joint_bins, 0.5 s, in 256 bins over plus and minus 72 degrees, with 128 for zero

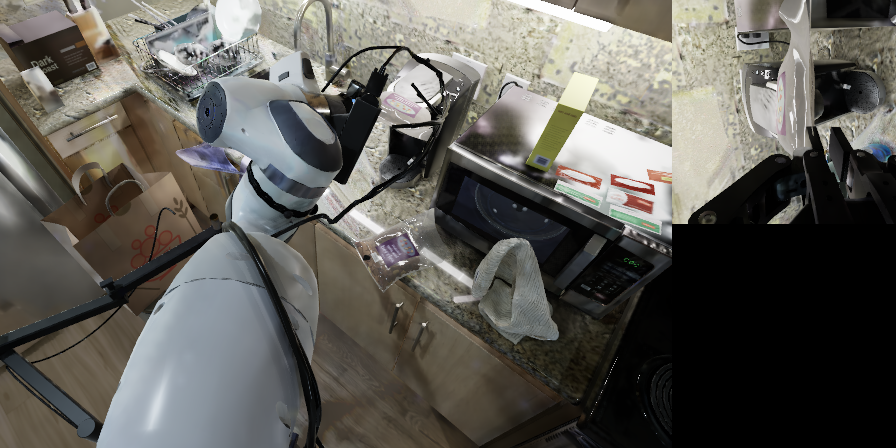R joints 69 -7 -24 -112 -63 142 -11, 412 -555 440, 11 -85 -51, -3 51 -86, 13. Camera -6 -142 889, 47 -39 -79, -63 -78 0

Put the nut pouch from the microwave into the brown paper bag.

141 142 133 154 160 111 87 2
